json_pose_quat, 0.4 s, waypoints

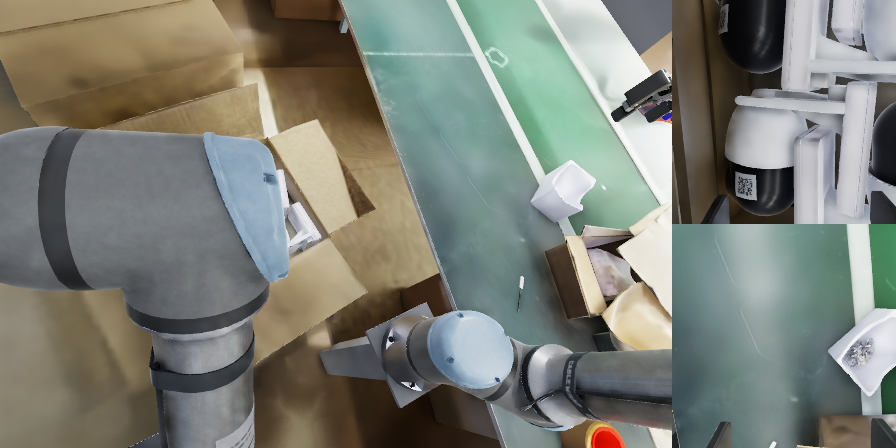R 235 -729 346, 0 1 -100, -26 -96 -1, 87. L 451 78 -177, -5 36 -93, 15 -92 -36, 87. Camera 123 54 727, 25 -36 -90, -41 -88 24
{"right": {"position": [0.235, -0.729, 0.346], "rotation": [0.003, -0.991, 0.134, 0.000], "gripper": 0.087}, "left": {"position": [0.451, 0.078, -0.177], "rotation": [0.182, -0.980, -0.079, 0.013], "gripper": 0.087}}

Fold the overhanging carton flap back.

{"right": {"rotation": [0.003, -0.991, 0.133, 0.000]}, "left": {"position": [0.448, 0.108, -0.154], "rotation": [0.182, -0.980, -0.080, 0.012]}}
